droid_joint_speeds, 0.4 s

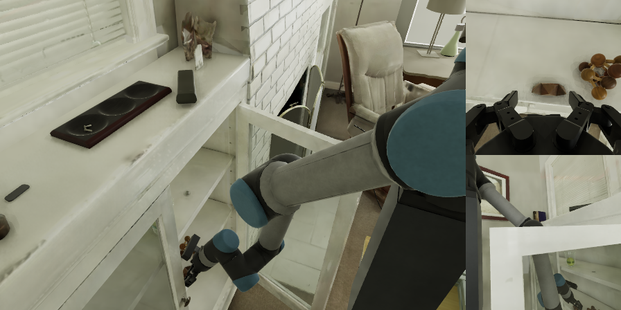R joints -200 46 34 -199 -75 -25, 604 -13 43, 54 8 -84, 15 -99 0, 84. Camera 153 547 1101, 35 -73 -59, -90 -43 0

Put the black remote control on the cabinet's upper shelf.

[-0.28, -0.33, 1.17, -0.83, 0.12, -0.19, 0.14]
